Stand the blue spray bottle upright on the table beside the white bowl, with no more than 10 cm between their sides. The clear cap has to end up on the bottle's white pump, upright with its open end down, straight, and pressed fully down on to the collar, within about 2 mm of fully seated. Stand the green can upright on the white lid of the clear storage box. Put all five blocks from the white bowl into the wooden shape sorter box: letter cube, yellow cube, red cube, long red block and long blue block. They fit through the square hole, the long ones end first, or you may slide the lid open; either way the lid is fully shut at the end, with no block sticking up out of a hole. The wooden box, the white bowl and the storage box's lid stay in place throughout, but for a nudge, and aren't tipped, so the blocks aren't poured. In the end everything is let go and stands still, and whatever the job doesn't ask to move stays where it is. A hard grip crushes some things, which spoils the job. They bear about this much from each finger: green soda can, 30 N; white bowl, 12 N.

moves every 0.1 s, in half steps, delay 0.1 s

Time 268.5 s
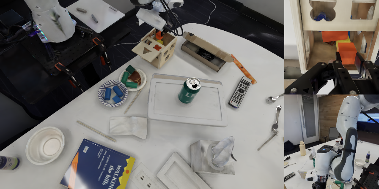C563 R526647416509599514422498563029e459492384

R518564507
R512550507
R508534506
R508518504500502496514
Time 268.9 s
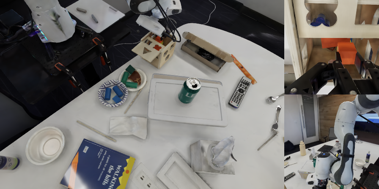C563 R525654416509598515423498563029e464497385

R510510502500502496510
R512506503500502494510
R512506503
R506482502
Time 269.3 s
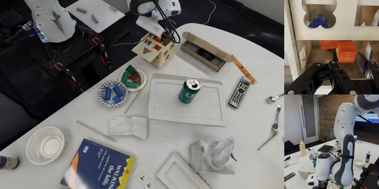C563 R525655416509598515422498563039e465498385

R500456502
R498430500496504500500
R492408500494504504500
R490404496479504517500
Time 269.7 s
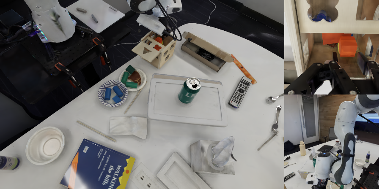C563 R527651417511598515422499563039e462495385

R492406492467504526500
R494432496471504523500
R500454502481504513500
R498478504492504508500
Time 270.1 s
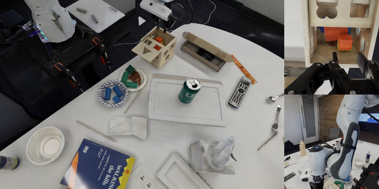C563 R527640416502600502422500563039e455487389

R492496498498506506500
R494500496498506504500
R496500498500506504500
hold
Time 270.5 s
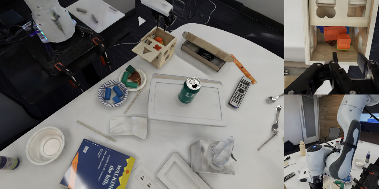C563 R526638416500600500422500563039e454486391

hold
hold
hold
hold
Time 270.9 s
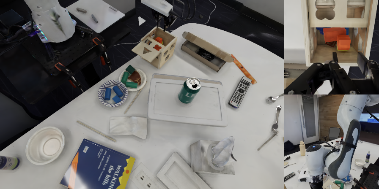C563 R526638416499600500423499564039e454486391

hold
R481506485490498509461
R460514466477498519461
R439520447465498526464
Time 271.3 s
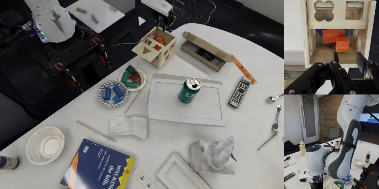C563 R524639415496600498424498565032e454486392

R425524434456498530473
R431524437457496528482
R441522441461496524492
R464518458473496515500
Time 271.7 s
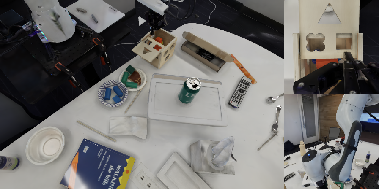C563 R512641407479596480424497565000e455486395

R481516471484496507500
R497512480492496502500
R503510484494496500500
R509518486494496498500
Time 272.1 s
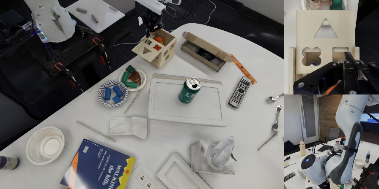C563 R508642404474593474424497566000e456487397

R513528489494496498500
R513538489494496498500
R512544491496496498500
R510548492496496498500
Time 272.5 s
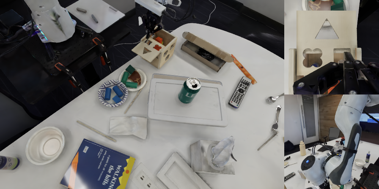C563 R508644403474593473425498566000e457488397

R512548495498496498500
R524540507504494490500
R535534522513494483500
R543526530519496477500
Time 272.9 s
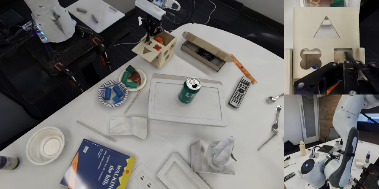C563 R509648404474593474425497566000e460491397

R544522534523496475500
R540518536525496473500
R536520538527496473500
R532520542529496475500
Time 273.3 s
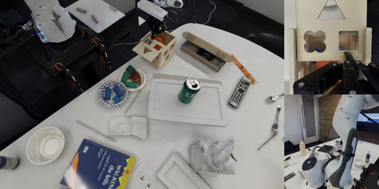C563 R516649410484597482425500566000e461491396

R530518544529494475500
R528516541527494479500
R524514539523492481500
R520512533517492487500
